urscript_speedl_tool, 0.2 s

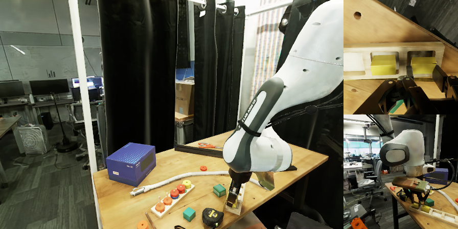R 205 499 535, -16 98 7, -49 -2 -87, 31. Camera 527, -1 27 96, 100 5 0

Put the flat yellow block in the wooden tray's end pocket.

speedl(in_tool([0.001, 0.000, -0.002, 0.00, 0.00, 0.00]), a=5)
rq_move(255)
